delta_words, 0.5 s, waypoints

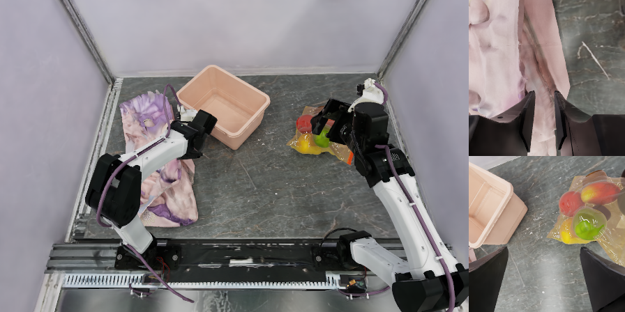R 243 676 475, -11 44 89, 93 36 -7, 85. L -197 874 498, -35 79 50, 94 27 22, 23. Camera 960, -3 87 48, 100 3 0

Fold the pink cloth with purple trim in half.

R right 0 L left 18 up 110 near 7 tipaway 13 cw 3 tipright 5 open 23
